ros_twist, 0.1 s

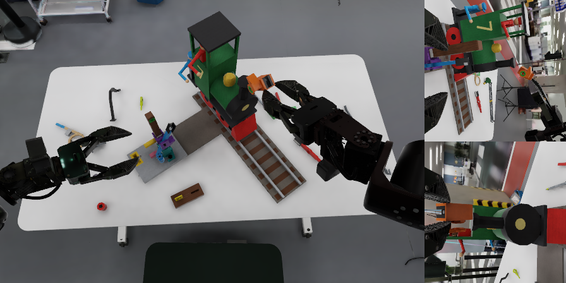R 517 -141 321, 80 44 -40, -51 86 -8, 27. L 414 185 231, 43 -86 -28, -90 -42 -9, 62. Camera 161 -12 856, 39 1 -92, 0 -100 -1

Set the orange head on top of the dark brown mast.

right_twist: {linear: {x: -0.062, y: 0.104, z: 0.014}, angular: {x: -0.03, y: -0.35, z: 0.52}}
right_gripper: {position: 0.000}
left_twist: {linear: {x: -0.001, y: -0.059, z: 0.126}, angular: {x: 0.21, y: -0.19, z: -0.44}}
left_gripper: {position: 0.063}
